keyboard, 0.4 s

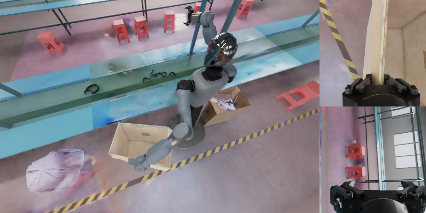R 234 527 1282, -49 27 83, -3 -96 29, 103. L -175 1097 13, -16 99 6, 14 -4 99, 22. Camera 1150, 0 89 46, 100 0 0

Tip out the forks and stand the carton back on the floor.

L> a9 f107 w55 i3 q18 j1 x22
